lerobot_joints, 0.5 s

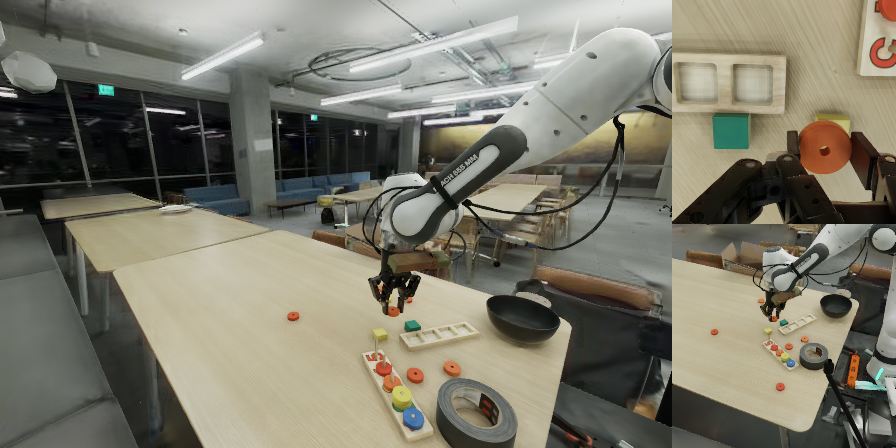R joints -3 7 4 -128 1 136 29, 538 14 97, -1 3 -100, 48 87 2, 36. Camera 201 562 488, 68 -69 -25, -71 -70 -1
{"j1.pos": -2.9, "j2.pos": 6.7, "j3.pos": 3.8, "j4.pos": -128.4, "j5.pos": 0.8, "j6.pos": 136.0, "j7.pos": 29.3, "grip.pos": 43}

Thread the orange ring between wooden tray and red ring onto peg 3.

{"j1.pos": 4.8, "j2.pos": -2.8, "j3.pos": 11.1, "j4.pos": -141.0, "j5.pos": -0.6, "j6.pos": 139.5, "j7.pos": 45.5, "grip.pos": 0}
